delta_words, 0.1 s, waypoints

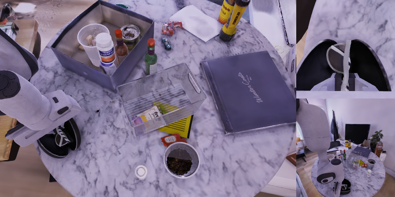R -305 631 209, 1 100 -1, 79 0 61, 11. Camera 670, 0 89 45, 100 0 0

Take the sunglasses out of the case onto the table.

R left 1 up 35 away 1 cw 1 tipleft 1 close 2
